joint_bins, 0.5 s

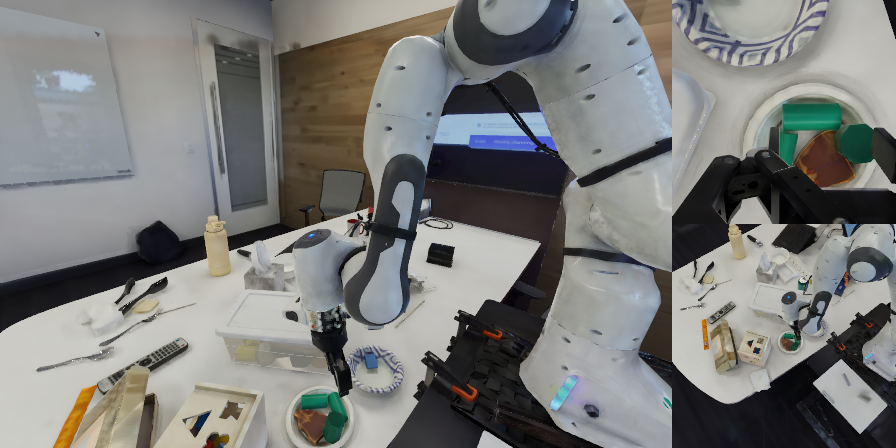R joints 24 32 3 -139 -19 162 -16, 367 201 106, -10 -14 -98, -87 49 2, 69. Camera 85 557 621, 61 -72 -32, -76 -65 3

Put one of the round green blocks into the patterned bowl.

131 145 109 105 112 206 128 198
